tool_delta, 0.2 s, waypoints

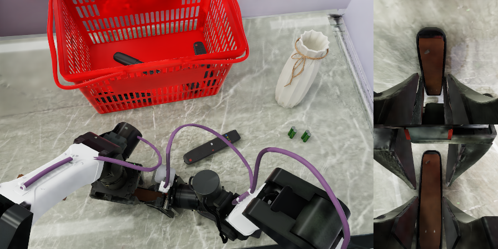R -95 852 224, -94 26 20, 20 0 98, 35. L -131 844 231, 0 100 0, 20 0 98, 46. Camera 870, 0 90 44, 100 0 0

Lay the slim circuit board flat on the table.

R500500500500500500465 L500500500500500500487
